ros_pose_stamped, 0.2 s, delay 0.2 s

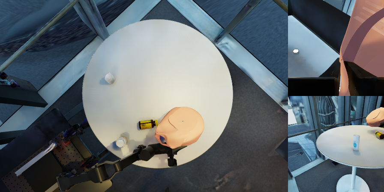R 601 -296 175, 75 -49 45, 62 75 -23, 3. Camera 554 -73 1185, 7 9 -99, 72 -70 -1
pose: {position: {x: 0.6014, y: -0.2959, z: 0.1755}, orientation: {x: 0.082, y: 0.520, z: -0.347, w: 0.776}}
gripper: {position: 0.0032}

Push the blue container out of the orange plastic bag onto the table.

pose: {position: {x: 0.6044, y: -0.2982, z: 0.1695}, orientation: {x: 0.107, y: 0.521, z: -0.306, w: 0.790}}
gripper: {position: 0.0000}
